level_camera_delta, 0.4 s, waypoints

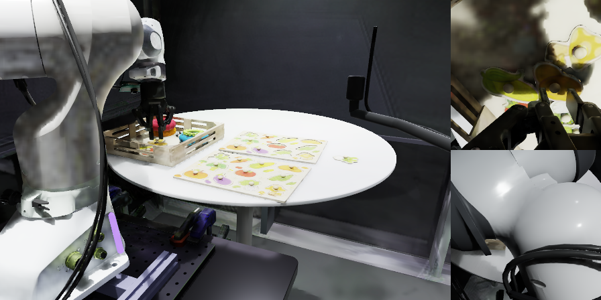R -216 333 1083, 6 97 -24, 84 8 53, 27. Camera 371, 0 33 94, 100 0 0

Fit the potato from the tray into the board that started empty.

R497513501506501496499
